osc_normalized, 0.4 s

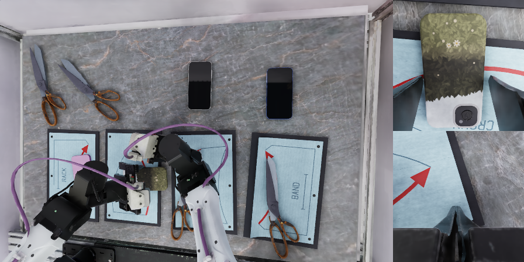R 404 63 25, 24 88 -40, 96 -27 -1, 0. L 277 96 29, 3 -58 -82, -100 -7 2, 82. Camera 456 -199 681, -3 19 -98, 1 -98 -19

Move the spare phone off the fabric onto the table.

[0.000, 0.002, 0.001, 0.000, 0.000, 0.000, 1.00, 0.000, -0.002, -0.026, 0.000, 0.000, 0.000, -1.00]
